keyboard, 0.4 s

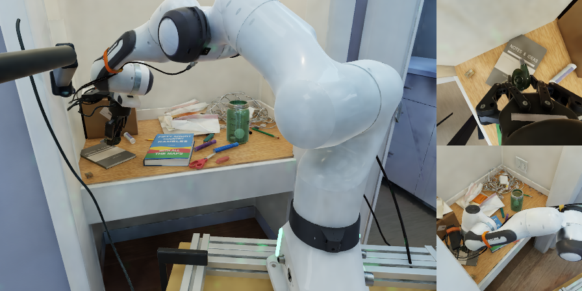R -391 419 1040, -32 95 3, 13 2 99, 54. Camera 482, 0 39 92, 100 0 0

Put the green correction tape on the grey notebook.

> a4 f17 s1 e1 x41
